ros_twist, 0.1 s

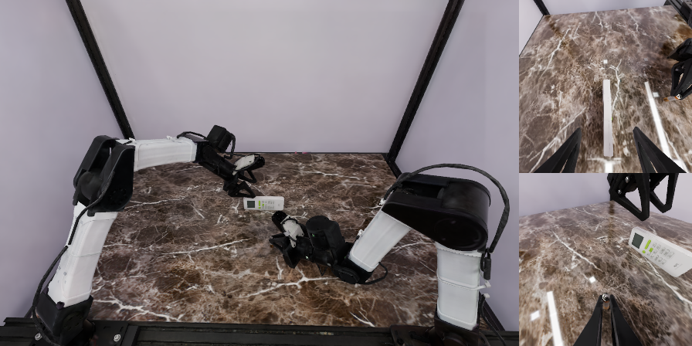R 252 -43 41, 51 75 -41, 82 -57 0, 9. L 412 28 101, 0 -74 -67, -100 2 -2, 67. Camera -176 -18 657, 77 3 -64, 3 -100 -1

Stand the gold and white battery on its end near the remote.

right_twist: {linear: {x: 0.001, y: -0.005, z: -0.002}, angular: {x: 0.00, y: 0.00, z: 0.00}}
right_gripper: {position: 0.000}
left_twist: {linear: {x: 0.000, y: 0.000, z: 0.000}, angular: {x: 0.00, y: 0.00, z: 0.00}}
left_gripper: {position: 0.068}
